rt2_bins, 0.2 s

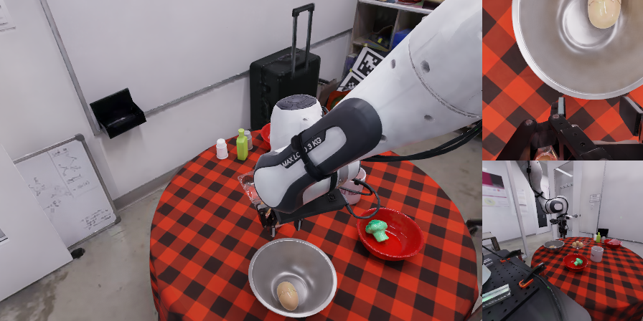R 611 104 127, 1 1 -100, 47 88 2, 60. Camera 302 505 750, 58 -51 -63, -69 -72 -4

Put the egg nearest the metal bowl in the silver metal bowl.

0 144 114 130 128 128 128 66
